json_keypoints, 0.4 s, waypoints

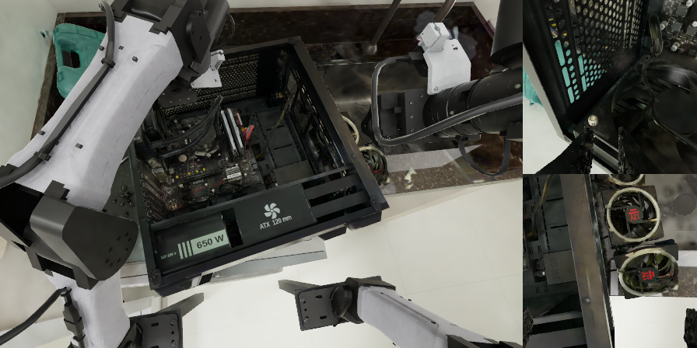R 277 -274 299, 44 2 -90, 1 -100 -2, 94. L 461 110 212, 45 44 -78, -81 -16 -56, 18. Camera 95 -13 613, 36 -12 -93, -14 -99 7
{"right": {"points": [224.4, -277.2, 407.2, 276.7, -217.4, 300.7, 277.5, -331.4, 298.1]}, "left": {"points": [407.6, 56.8, 304.8, 445.9, 106.9, 200.9, 477.0, 112.9, 222.4]}}

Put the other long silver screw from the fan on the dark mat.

{"right": {"points": [224.3, -277.1, 407.2, 276.5, -217.3, 300.7, 277.3, -331.3, 298.1]}, "left": {"points": [413.4, 52.2, 301.9, 455.3, 106.1, 201.3, 485.8, 112.0, 224.6]}}
